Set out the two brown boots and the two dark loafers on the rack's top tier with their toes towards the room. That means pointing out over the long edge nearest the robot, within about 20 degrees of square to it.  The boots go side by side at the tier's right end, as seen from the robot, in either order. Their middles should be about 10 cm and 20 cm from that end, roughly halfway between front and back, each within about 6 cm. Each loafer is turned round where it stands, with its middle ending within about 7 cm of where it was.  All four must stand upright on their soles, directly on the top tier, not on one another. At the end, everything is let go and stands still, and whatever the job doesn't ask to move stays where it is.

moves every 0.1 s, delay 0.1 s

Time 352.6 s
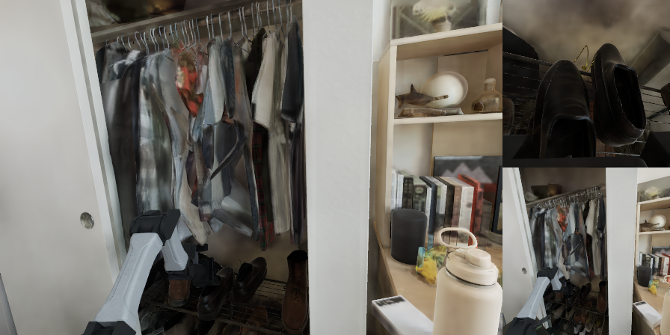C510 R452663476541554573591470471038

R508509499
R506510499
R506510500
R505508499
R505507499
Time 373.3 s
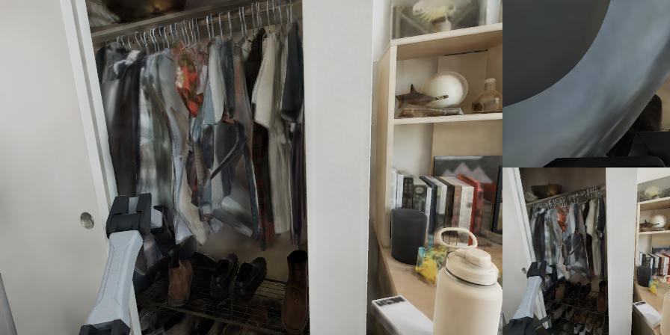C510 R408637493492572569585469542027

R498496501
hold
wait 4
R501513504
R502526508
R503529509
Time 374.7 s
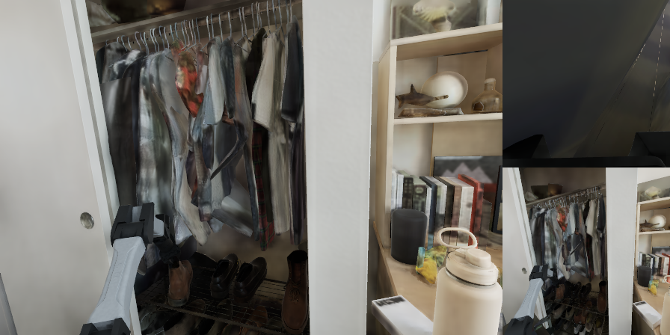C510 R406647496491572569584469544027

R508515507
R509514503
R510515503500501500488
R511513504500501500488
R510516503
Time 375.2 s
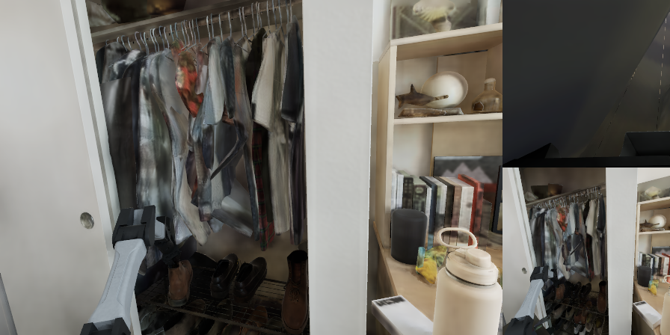C510 R407649499491570571585468543011

R507520501
R507519501
R506515501
R505513499
R505512498
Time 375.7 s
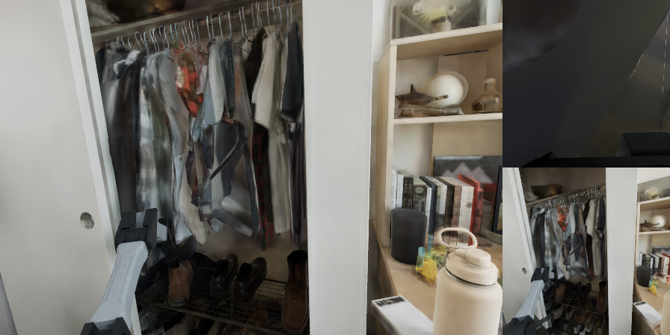C510 R407652500491570570584468543016

R505512498
R506512498
R506512498
R505511498
R504508498
R504507498
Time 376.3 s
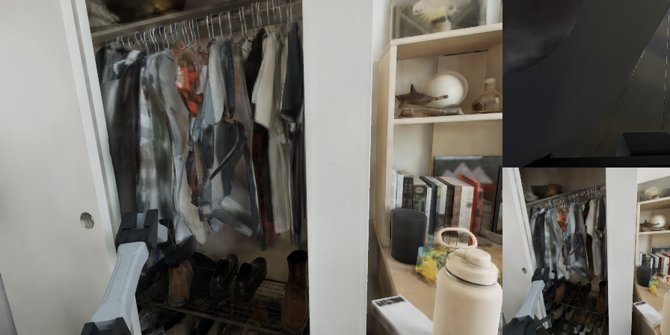C510 R408653500490570571584468543016

R504507497
R504507497
R504507497
R503506497
R502502498
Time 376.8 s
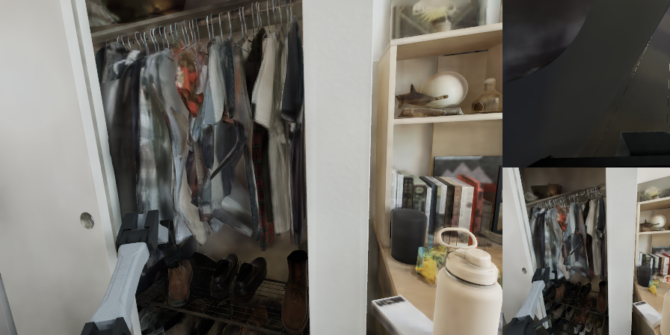C510 R409655499490571570585469544015

R500497500
R498496500
R498496500
R498496500
R498496500
R498497500
R499496500
R500496500
R500497500
R500497500501501500485
R500497500501501500485
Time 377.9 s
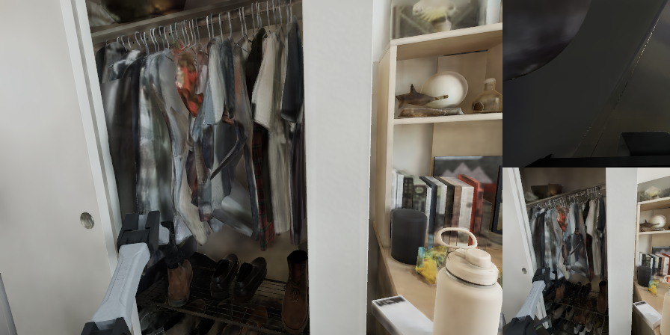C510 R410655499492571570585468542007

R499498499500500500494
R499498500500500501494
R499497500500500501494
R499497500
R499498500
R499498500
R499498500
R499498500
R499498500
R499498500
R499498500
R499498500
R499498500
R499498500
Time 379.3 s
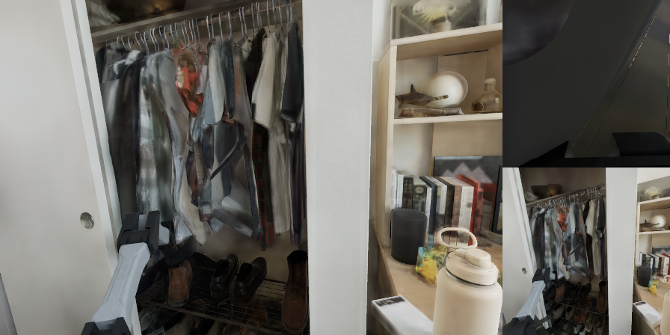C510 R410655499492571570585469542007

R499498500
R499498500
R499488502501499500494
R499479503502499500494
R499463505504499500494
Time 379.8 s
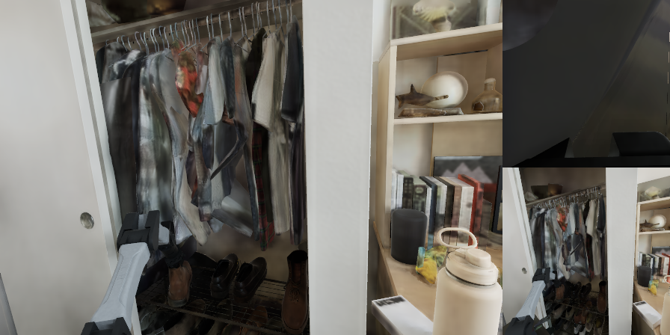C510 R410655498492572569585469542007

R499448510507499501494
R502434513510497501495
R505422517514495501495
R503427521515495501495
R515430519516491499495
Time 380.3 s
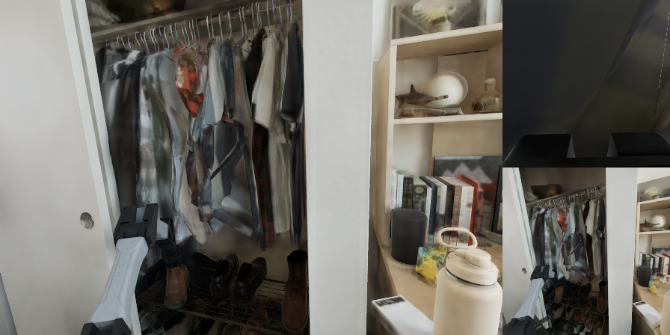C510 R410650493489575565585472546006

R529436514517487498496
R537444507517483497495
R539446506518482496495
R535448506517481495495
R528453505516480495495
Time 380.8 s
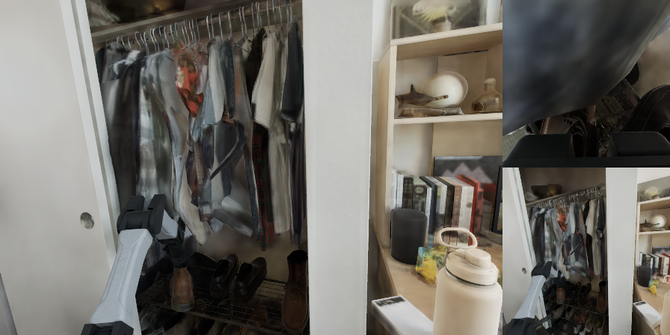C510 R422648483478575563577474558006

R523458503515479496496
R521464499514479496495
R516465505514482497495
R516469504513483497495
R517473502512483497495
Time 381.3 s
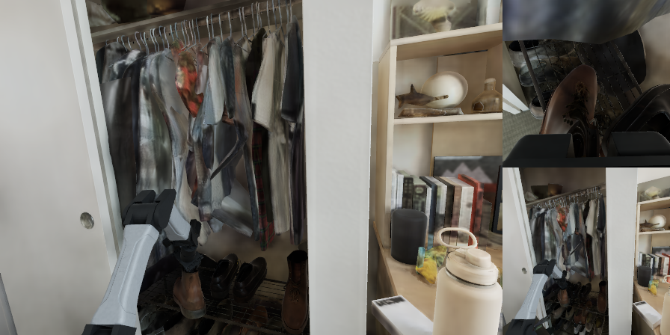C510 R431648474468574559567474570006

R520477496510483498495
R522481493509482498495
R525483490509481498495
R527484488509480498495
R529485486509479498495
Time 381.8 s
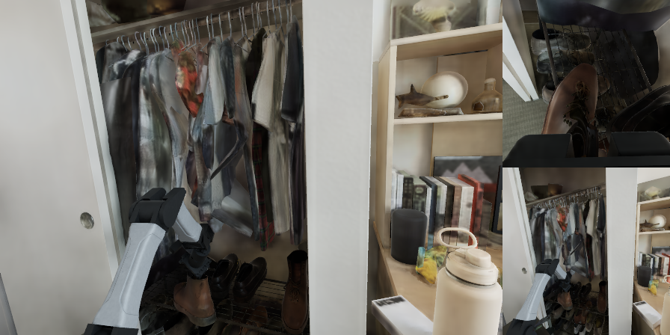C510 R440649463456575550553476581006

R521484496510483497495
R525482502511483497495
R531481503511482497495
R527479510512484497495
R536480518515485496494
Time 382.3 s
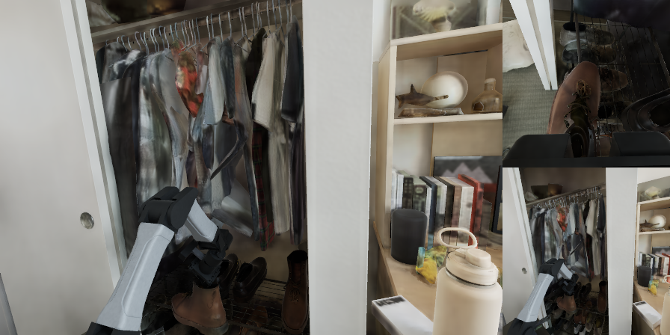C510 R449649452446575539540482590007

R542483521515484496494
R547488525515485496495
R549493527515487495495
R544494528515489495495
R531493527514491495495
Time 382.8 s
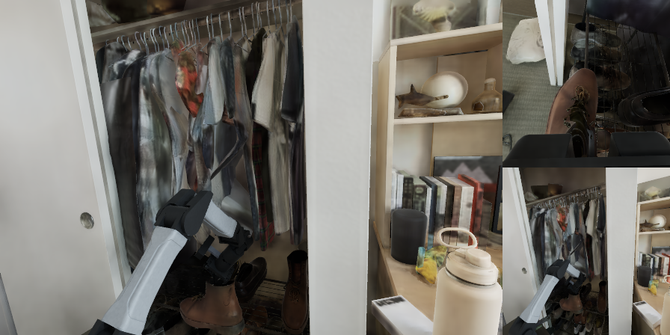C510 R462647451440573534528480594006

R527493527513493495495
R526494526512494495495
R527494526511495495495
R528495524511496495495
R528494523511497495495
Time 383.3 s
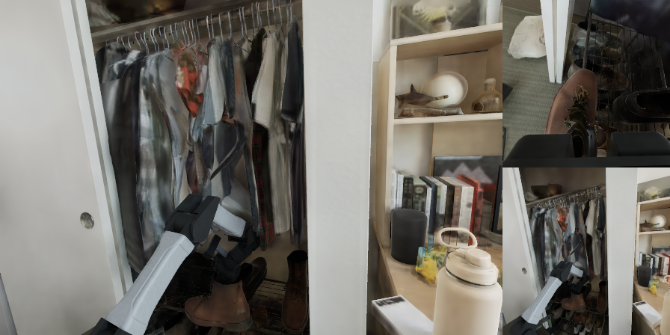C510 R466647453438572532523477595006

R527494522511497495495
R526494522510497496495
R526495522510497496495
R524495521510498495495
R521494520510498495495
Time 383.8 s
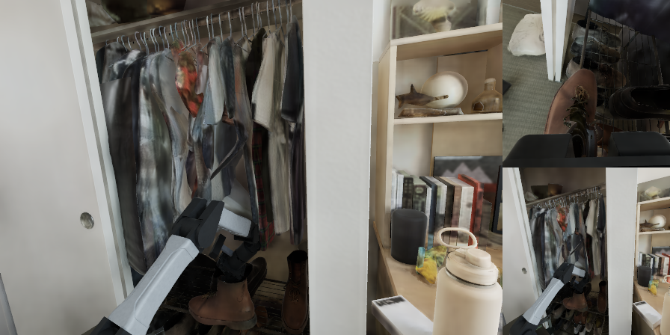C510 R470648455438571532521476595006

R518494518509499496495
R518494518509499496495
R517494517509499496495
R517494517509499496495
R515494515508499496495
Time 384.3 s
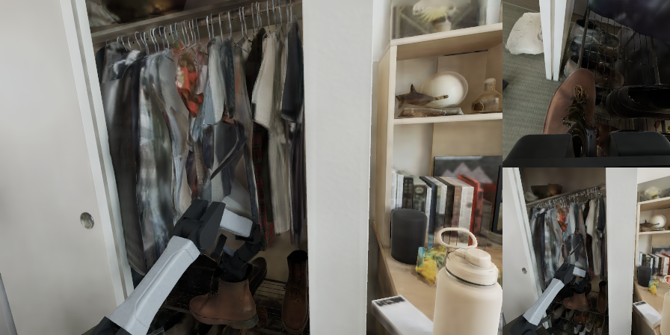C510 R471648456438571534521473594006

R511494513506499497495
R506495509504499498495
R502497505
R498499502
R498499501
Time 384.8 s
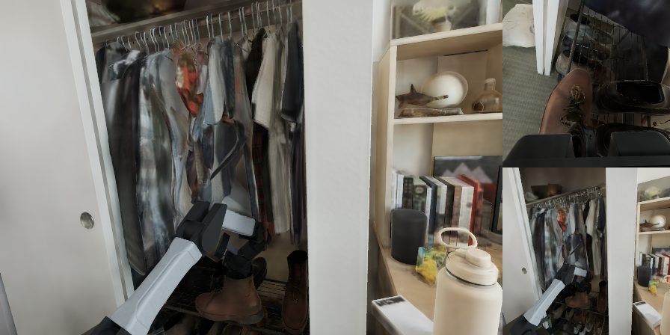C510 R475646459440571537519468593006

R498500501
R498499501
R498500501
R498500501
R498499501
R498499501
R498499501
R498499500
R498499500
R498500500
R503501498502502503495
R508502496504504506495
R510505495505505509495
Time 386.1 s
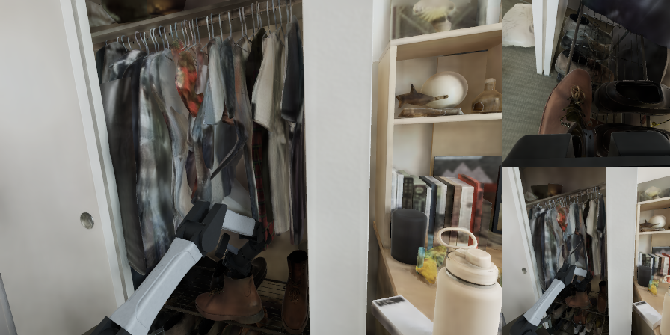C510 R476646460440570539520466592006

R510509492505505510495
R506510491502504508495
R502512493501502506495
R499511495500500504495
R499512497
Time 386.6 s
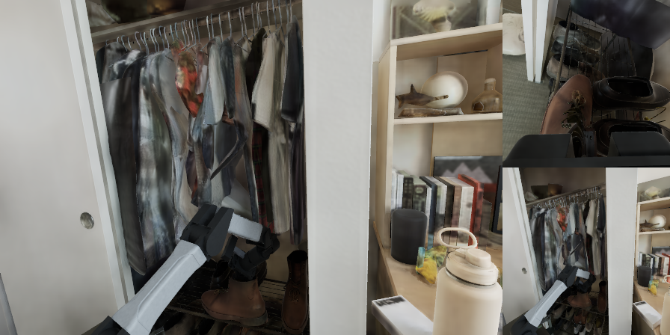C510 R479648459437564545527464589006

R499514498
R500515499
R500516499
R499514499
R497512499
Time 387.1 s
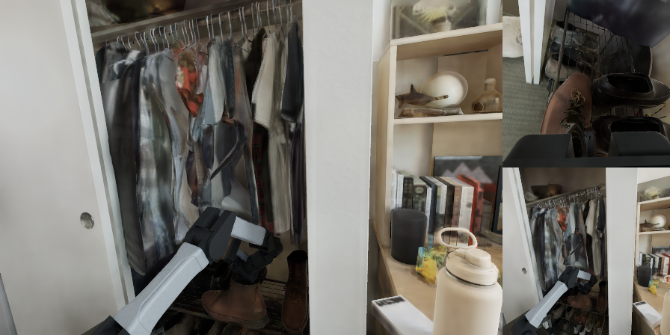C510 R481650459437562546530464589006

R496510499
R495510499
R495510499
R496510499
R495509499
R494507499
